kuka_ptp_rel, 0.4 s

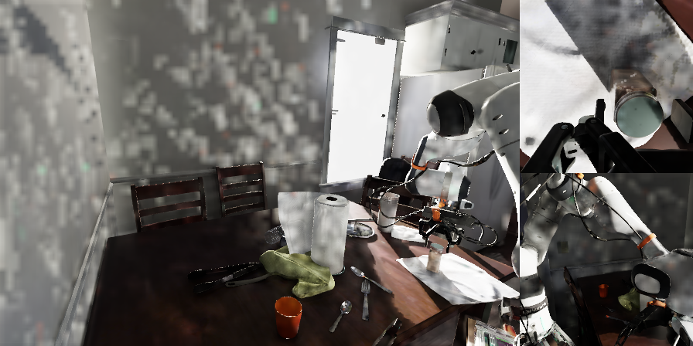R joints -37 33 -34 -118 31 141 1, 190 -553 102, 1 1 -100, 100 -4 1, 66. Camera 200 573 604, 59 -77 -23, -79 -61 1

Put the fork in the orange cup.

PTP_REL {A1 6.15, A2 -7.44, A3 -1.83, A4 -7.85, A5 -4.56, A6 2.15, A7 3.69}
GRIP(37.9)
